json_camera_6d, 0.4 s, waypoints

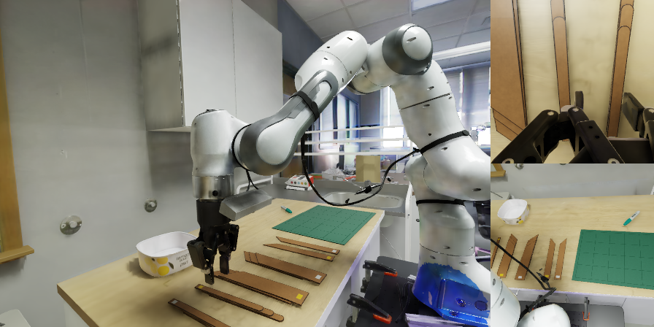R -61 239 517, 4 100 6, -57 7 -82, 42. Camera 362, -4 -100 -7
{"arm": {"position": [-0.061, 0.239, 0.517], "rotation": [0.822, -0.001, -0.570, -0.569, 0.070, -0.820], "gripper": 0.042}}

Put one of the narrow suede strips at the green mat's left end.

{"arm": {"position": [-0.095, 0.296, 0.508], "rotation": [0.824, 0.004, -0.567, -0.566, 0.079, -0.821], "gripper": 0.042}}
